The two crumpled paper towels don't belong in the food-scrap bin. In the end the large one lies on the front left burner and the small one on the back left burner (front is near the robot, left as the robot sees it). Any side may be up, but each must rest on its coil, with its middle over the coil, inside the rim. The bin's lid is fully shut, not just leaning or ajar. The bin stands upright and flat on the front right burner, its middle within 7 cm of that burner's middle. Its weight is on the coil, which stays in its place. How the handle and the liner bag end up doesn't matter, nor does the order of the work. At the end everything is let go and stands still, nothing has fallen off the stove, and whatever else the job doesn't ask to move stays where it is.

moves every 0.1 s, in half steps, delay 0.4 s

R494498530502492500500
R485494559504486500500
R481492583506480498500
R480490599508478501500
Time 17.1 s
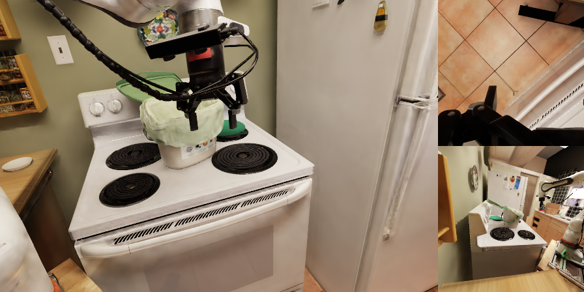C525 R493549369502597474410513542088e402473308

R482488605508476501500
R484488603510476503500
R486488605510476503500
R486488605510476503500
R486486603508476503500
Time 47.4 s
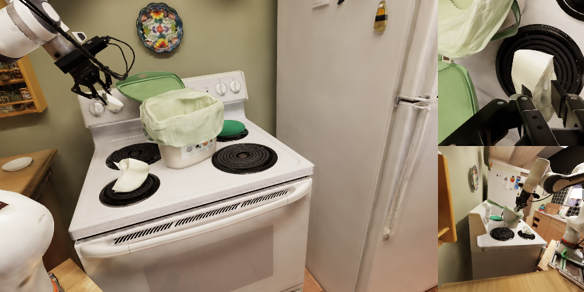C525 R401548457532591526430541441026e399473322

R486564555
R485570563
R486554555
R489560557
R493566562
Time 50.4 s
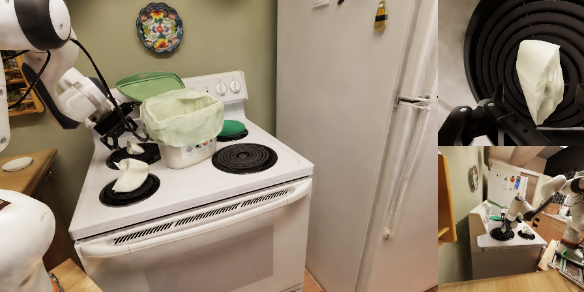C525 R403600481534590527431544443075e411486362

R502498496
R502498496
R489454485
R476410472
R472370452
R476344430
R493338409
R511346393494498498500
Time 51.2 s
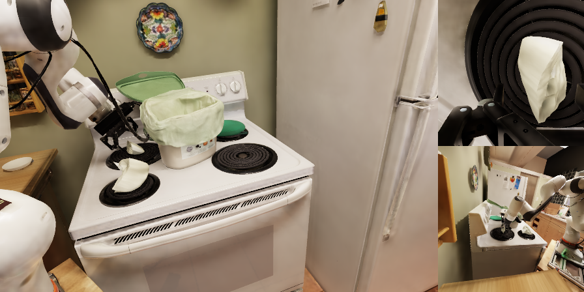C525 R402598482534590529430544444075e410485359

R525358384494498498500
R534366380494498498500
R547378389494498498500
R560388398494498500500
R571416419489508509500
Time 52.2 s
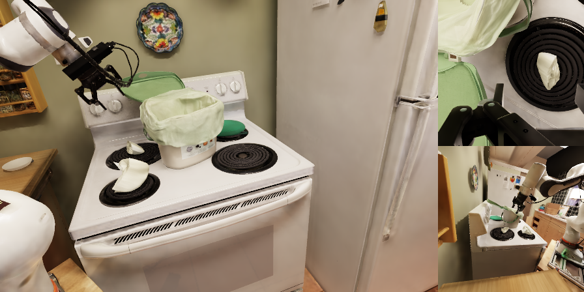C525 R409547460533591526426542448075e402473325

R555504518481520531500
R527508516486512523500
R517506515488508519500
R511504511488506519500
R511500507491506517500
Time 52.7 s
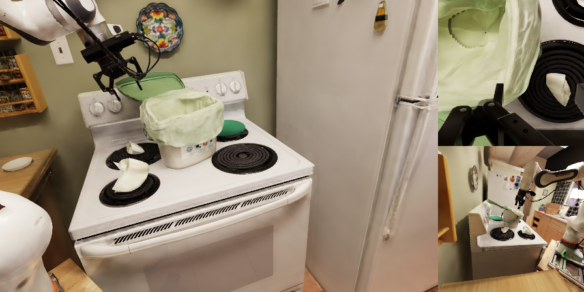C525 R424544457523596513412527462075e404473327

R514498505491506517500
R510500505493506515500
R508500505493504515500
R506500504493504515500
R504500502493504515500
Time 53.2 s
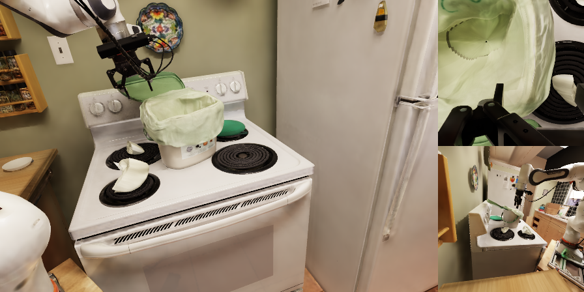C525 R432545460516599506407517469075e408475335

R502500502493504513500
R496500502495502512500
R492500501495500512500
R488500499497498510500
R486500497497498510500
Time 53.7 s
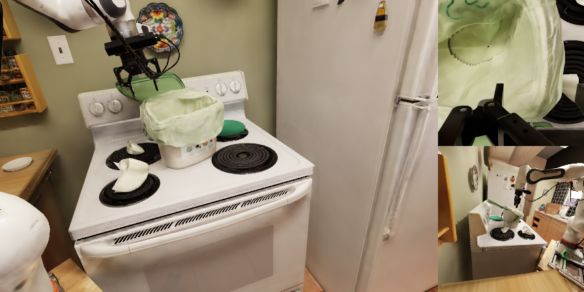C525 R435545460512599504405513473075e410475338

R486500497497498510500
R486500497497498510500
R490500497497498508500
R494500500
hold
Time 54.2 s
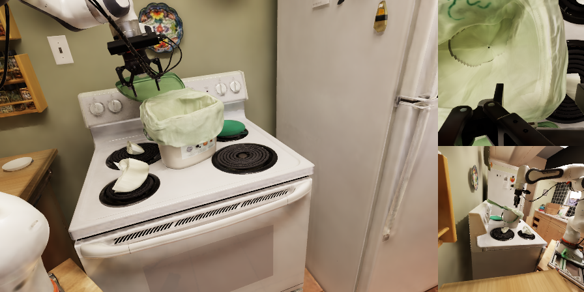C525 R435545461510599503404511474075e411476339

hold
hold
hold
hold
hold
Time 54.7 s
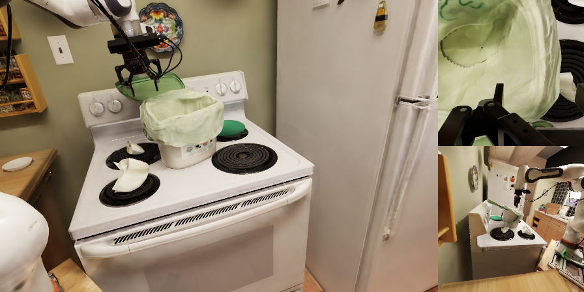C525 R434545460507600502404507473075e411476340

hold
R504530498
R504560496500498498500
R504564498
R506578498
R508584499
R508582499
R510578499
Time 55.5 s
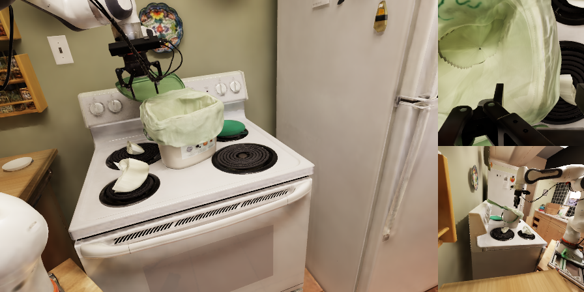C525 R434550460506600501404506472075e412476341

R510566499
R510554499
R508536497504498494460
R508520497504498494460
R508510497504498494460
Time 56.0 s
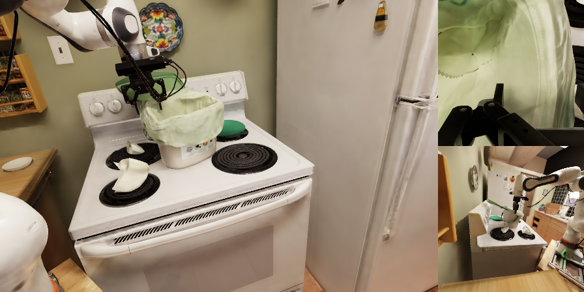C525 R435562461505600500404505472075e413477342

R508504497504500494460
R508504497502500494460
R508504497502500494460
R506504494502500494463
R504504494502500496472
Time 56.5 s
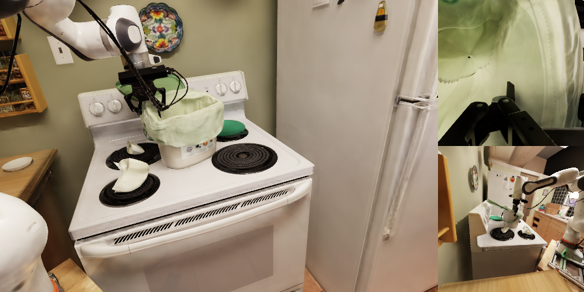C525 R435567461505600500404505472045e413477343

R503500492500500496482
R501498492500500498491
R500498494500502498492
R498498496500502500492
R498498496500502500492
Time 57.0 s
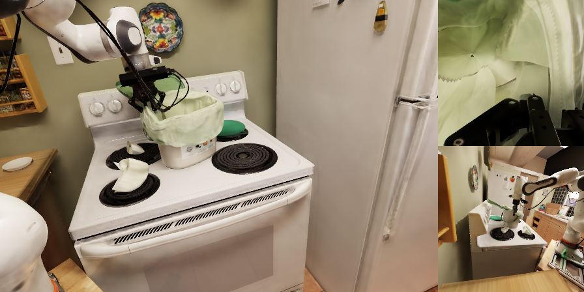C525 R436568461507600502404507471008e413477343

hold
hold
hold
hold
R502476500
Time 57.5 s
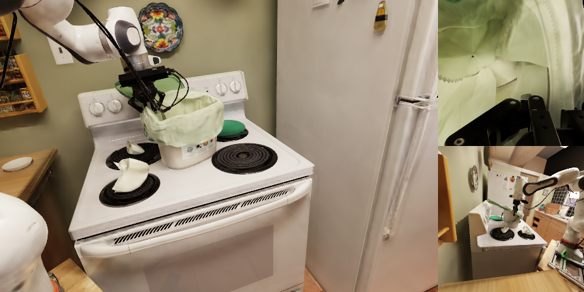C525 R436568460508600502405508471008e413477342

R504456498
R508434497
R508416499
R506426506
R501444512
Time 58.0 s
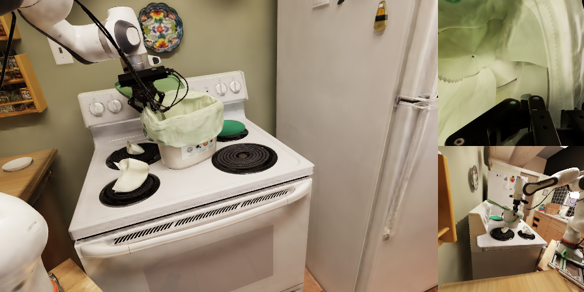C525 R436568460508600502404508472008e412477342

R499464514
R497478514
R497480516
R497480516
R497482516
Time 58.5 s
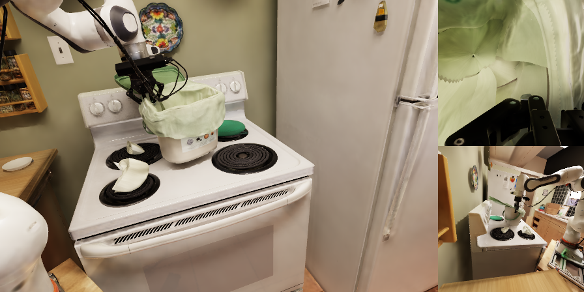C525 R437560458509600501404509473008e411476339

R497488514
R497496510
R499502508
R500506506
R500506504
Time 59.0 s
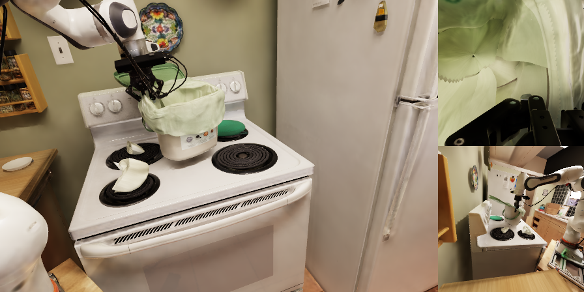C525 R437557459508600502404509473008e411476339

hold
hold
hold
hold
hold
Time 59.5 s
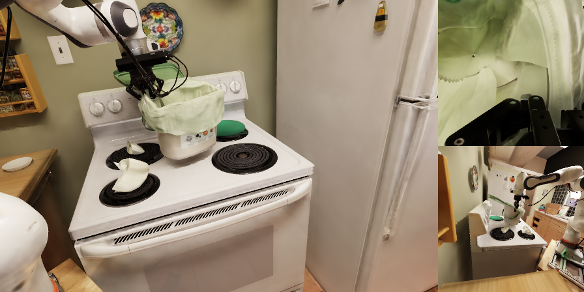C525 R437558460507600502404507472008e412476340

hold
R502500496
R502500496
R502500496
R500500496
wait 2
R529498488500498500492
R558498479500494500492
R572498474500492500492
R585498469500492500492
R587498467500490500492
R577500468502490500492
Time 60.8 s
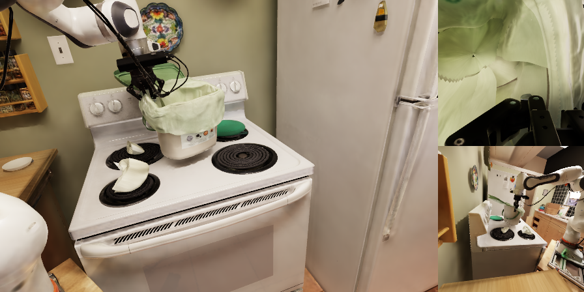C525 R439558460507600502405507471008e413476340

R577500468502490500492
R579500468502490500492
R572500472502490500492
R576500472502490500492
R580500472504490498492
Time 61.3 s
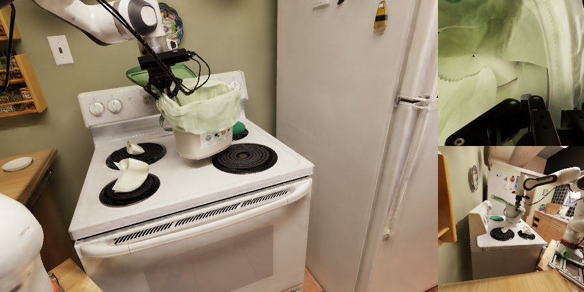C525 R455557455507600501406507466008e415476340

R574498478504490498492
R580498478504490500492
R584498481504490500492
R579498486504490500492
R581504490504490498492
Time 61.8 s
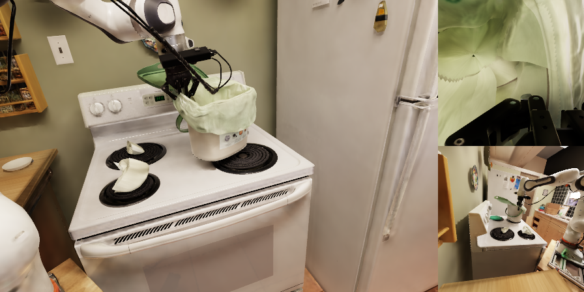C525 R471557449507600501408507460008e417476339

R581512494504490500492
R560530505504494500492
R541546513504496500492
R522548520
R510544521
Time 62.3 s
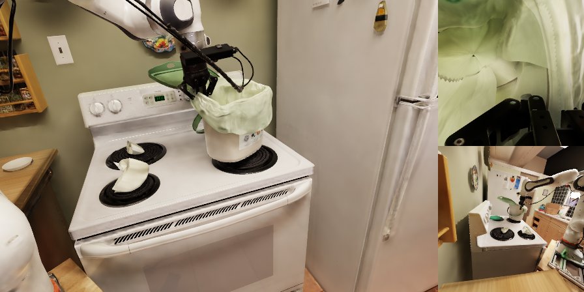C525 R485556442507600501411507455008e419476338

R507536517
R505530514
R503520512504498498540
R503516512504498498540
R501514510504498498540
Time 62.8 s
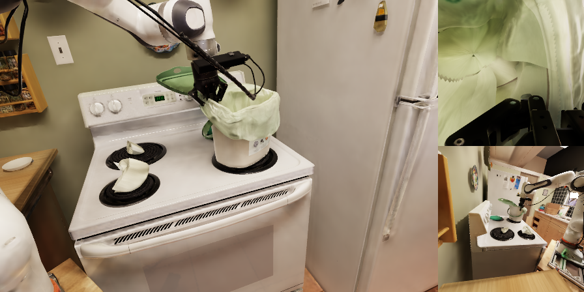C525 R490563442506600501411506454008e422477340

R500516506502500500540
R498518504502500500534
R496520502500500502525
R496520502500500502517
R498518500500500502508
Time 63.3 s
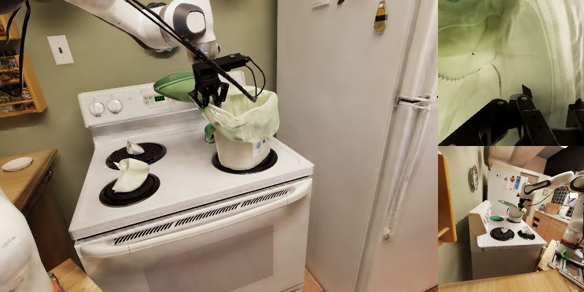C525 R491563443507600503412508454035e422478341

R500514500
R502510500
R502506502
hold
hold
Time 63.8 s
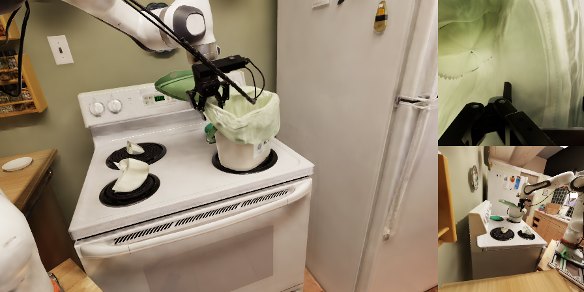C525 R490564443507600503412508454060e422478341

hold
hold
R498452498500500500508
R492404495500500500508
R483378493500500500514
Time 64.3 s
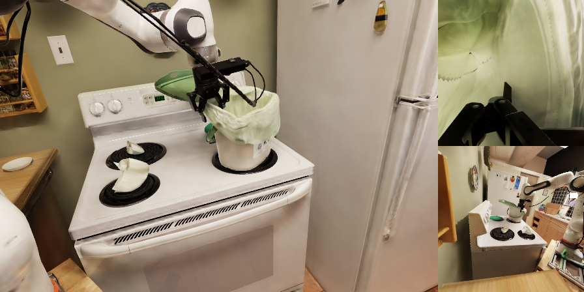C525 R490566443506600503412507454060e422478340

R473366490498500500507
R458396493511500491506
R450432498524500482500
R436468501532502474500
R424490498536504471500
R416502493539506469500
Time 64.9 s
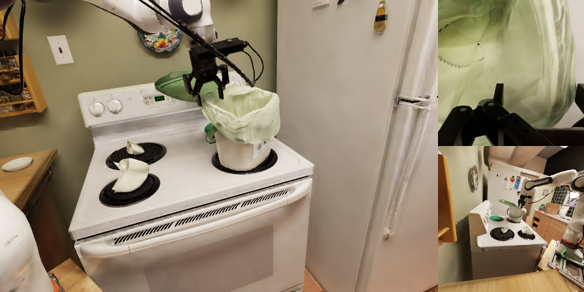C525 R489551445508600505412509453075e420477338

R417504489539506467500
R417504485539506465500
R419502485539506465500
R421502486541506465500
R423502488541506465500
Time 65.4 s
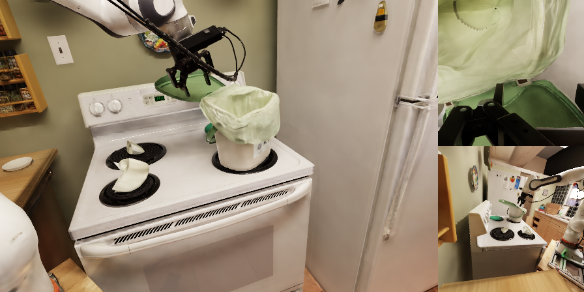C525 R478544452523592531416535458075e409473325

R427502488541506465500
R431502490539506465500
R437504489537506467500
R447506488532506470500
R459506485526508474500
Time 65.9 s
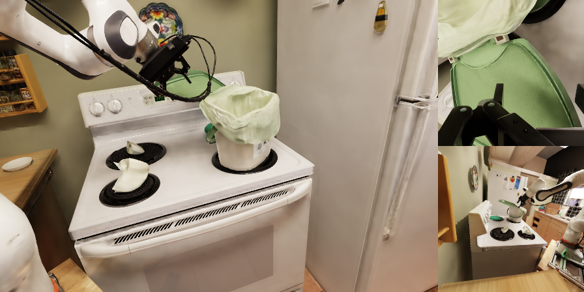C525 R464543456541573554426561473075e396474316

R480508480516508479500
R488506479512508481505
R489506483509508483505
R489506487509508483500
R489510489509508485500
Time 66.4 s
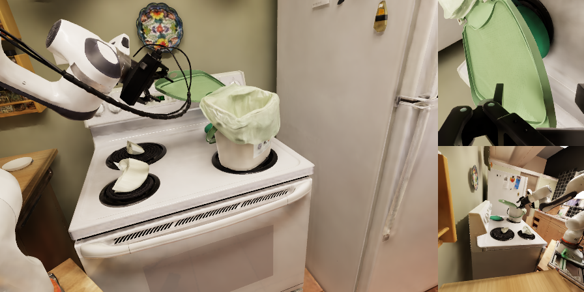C525 R452543458549553569435575488075e378478319

R489510489511508485500
R491510489511508485500
R495512490509508487500
R501512488507508489500
R507512489503508492500
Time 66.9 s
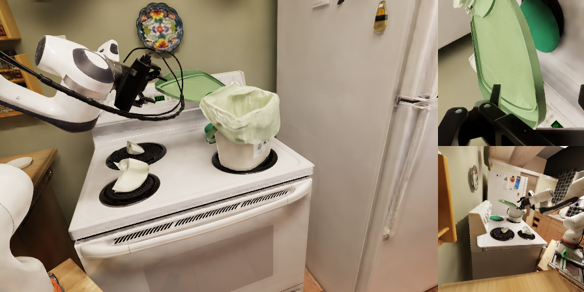C525 R448542459553544572441580494081e365485323

R509512489500508494500
R511514491500508496500
R511516493500506498500
R511518493500506498500
R509514493
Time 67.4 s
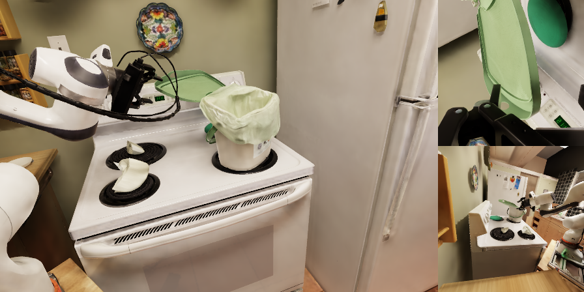C525 R446541458555538574445583498081e356491326

R504508494
hold
hold
hold
hold
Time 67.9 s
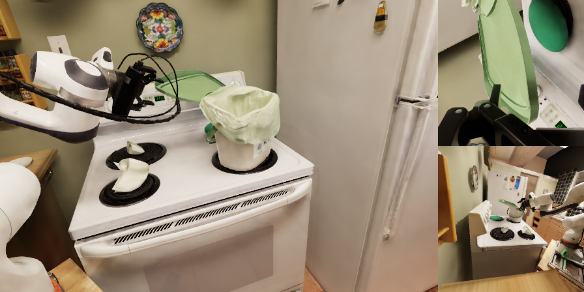C525 R447543457558538572445584499081e354493327

hold
hold
R522504520498496502500
R547508538496492502500
R547508540496492502500
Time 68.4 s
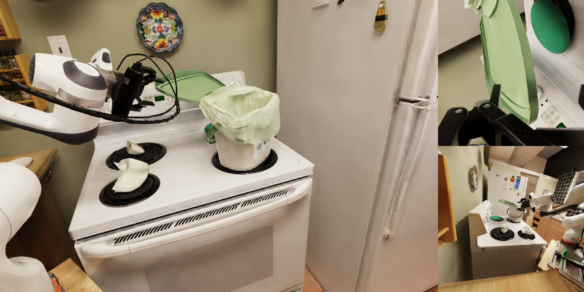C525 R447543457558537572446584500081e353494329

R558506553494488502500
R561500561492482501500
R552484552501490514500
R543466540510498527500
R528450520517504535500
R520442506523510542500
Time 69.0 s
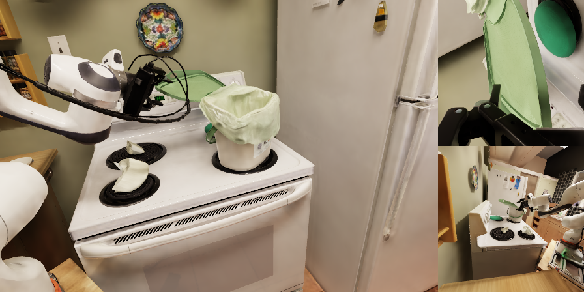C525 R456544461557537573447585499081e358492336

R523444492522514546500
R525446484524516548500
R534452479524518548500
R540460475524520548500
R546472472524520548500
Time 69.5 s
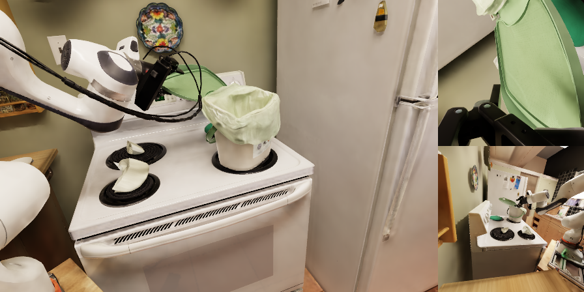C525 R463536463554537575435575510081e368485336

R549478468522520548500
R553490464522520548500
R555498460522518548500
R557512458520518548500
R560520457520518548500
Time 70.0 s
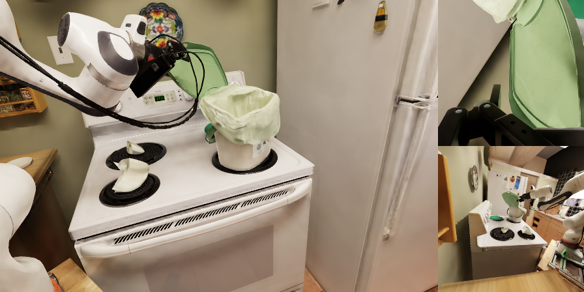C525 R471522457554536576419548534080e379478323

R561532459520520548500
R561540461520520546500
R561550465520518546500
R561556469520518546500
R560566475520516546500
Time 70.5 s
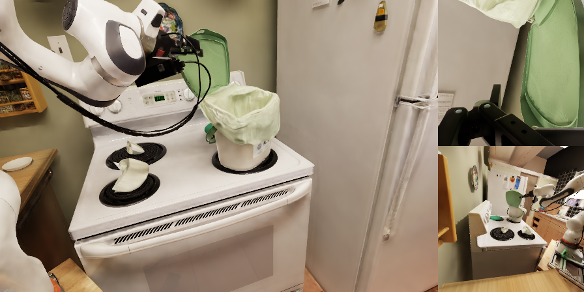C525 R482517447554536576416517551080e388475314

R558576481520516546500
R553586486522516546500
R547594492523516544500
R540602497521516544500
R536606501521516544500
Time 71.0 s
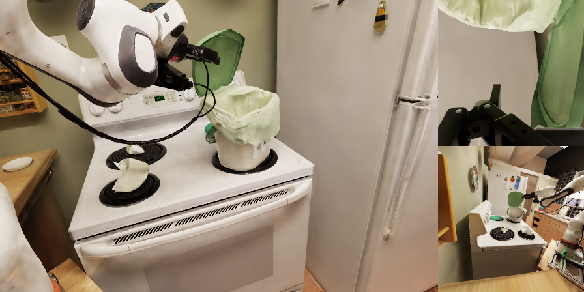C525 R494521438554537575424484563080e397474310

R530606506521516544500
R525608508523516544500
R515606509521516542500
R509606511519514540500
R489586493510508529500
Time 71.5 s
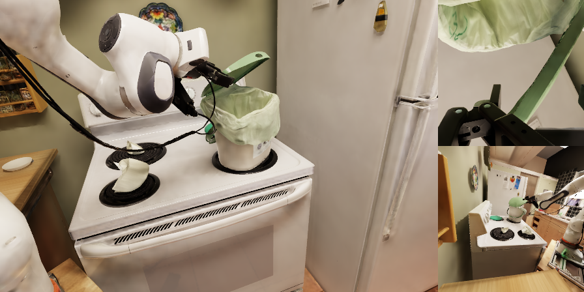C525 R503532434554537576441452565080e407473312

R472566476503504516500
R457538458497500508500
R450518450496498504500e476502430
R455510458494496504500e475502432
R444484445492494501500
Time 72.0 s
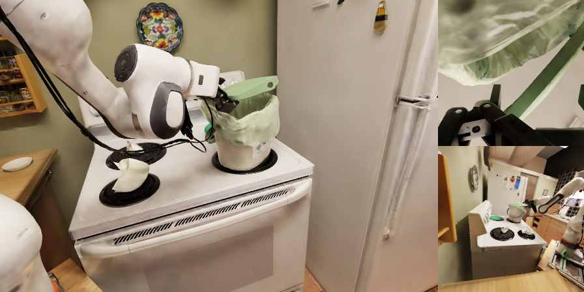C525 R505545432554538576460433562080e413473316

R435464433490494501500
R446476442488494501500
R455492456488494499500
R468514475488494501500
R479532490486494501500
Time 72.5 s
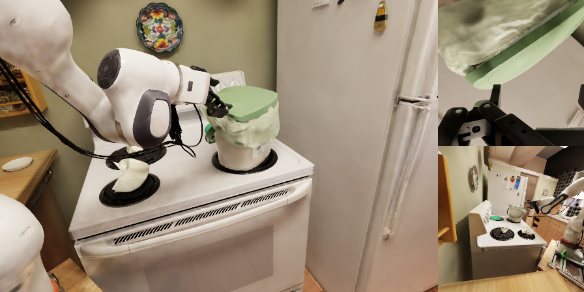C525 R500542425554536576462430560080e410473309

R488538499486494501500
R492538501486496501500
R494530504488496499500
R496518504492496499500
R500510504
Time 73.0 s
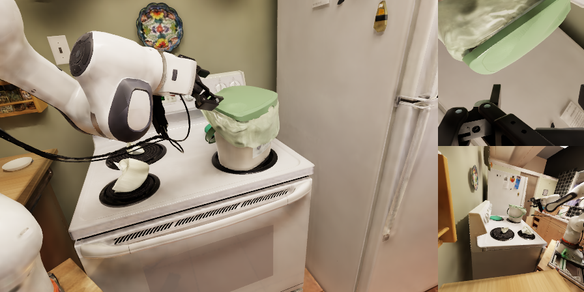C525 R495536418553536577462429560080e402476296

R500504504
R502500504
R502500504
R504500502
R504498502
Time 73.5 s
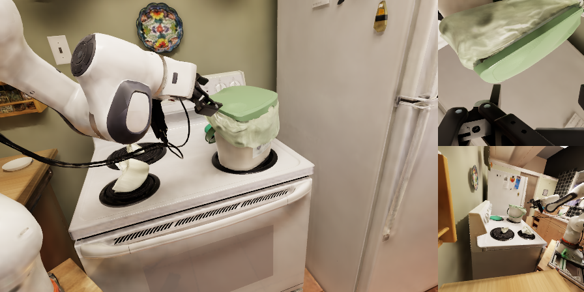C525 R494540418552540575460433563080e402476296

R504498502
R504496502
R504496502
R504496502
hold
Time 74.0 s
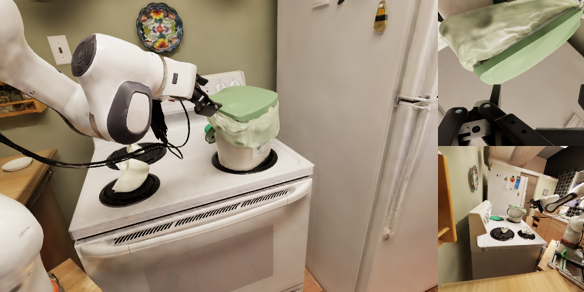C525 R494540419552540576460433563080e402476296

hold
hold
hold
hold
hold
hold
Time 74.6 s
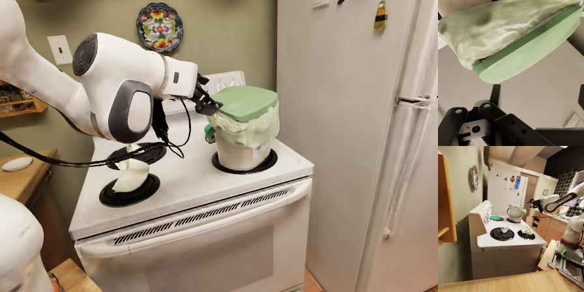C525 R494540419552540576460433563080e402475296

hold
hold
hold
hold
hold
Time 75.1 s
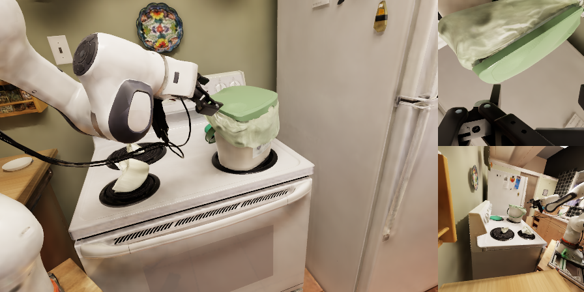C525 R494540419552540576460433563080e402475296

hold
hold
hold
hold
hold
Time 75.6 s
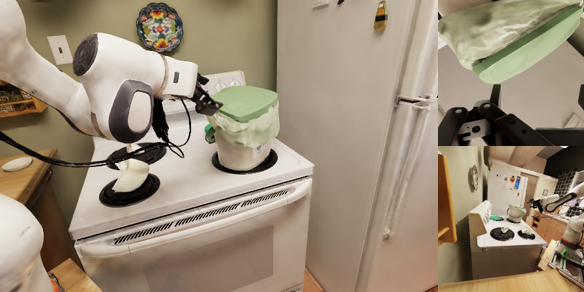C525 R494540419552540576460433563080e402475296

done
